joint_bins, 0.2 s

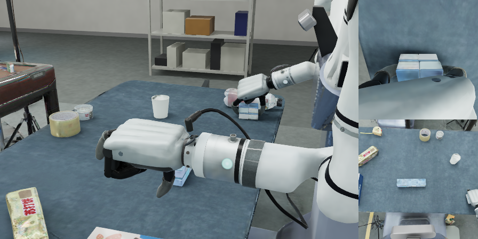R joints 2 -86 3 -100 -65 73 -76, 243 -392 19, 3 -26 -97, 99 12 0, 63, tips -1 88 133, -11 141 144, -16 84 81, -32 81 71, -50 77 73. L joints -6 -70 -3 -90 88 85 6, 335 384 179, 40 -53 -75, 89 3 45, 98, tips 14 72 137, 26 159 141, 29 87 84, 40 81 67, 53 86 53. Camera 107 864 474, 28 -89 -36, -96 -30 0

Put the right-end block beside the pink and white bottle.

128 129 128 126 128 128 127 212 128 124 131 128 132 128 128 128 128 128 128 128 128 128 128 128 128 128 128 128 128 128 255 128 128 128 128 128 128 128 128 128 128 128 128 128 128 128
